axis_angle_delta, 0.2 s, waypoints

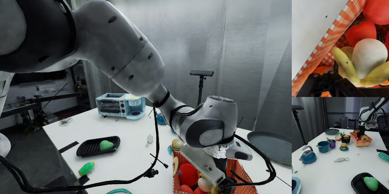R 527 -343 54, 0 0 -100, 42 91 0, 73. Camera 144 -400 515, 71 65 -29, 66 -75 -7

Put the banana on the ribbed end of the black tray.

position: 0.1 -0.1 0.0; rotation: 0.50 -0.53 -0.69 0.2; gripper: 2.9
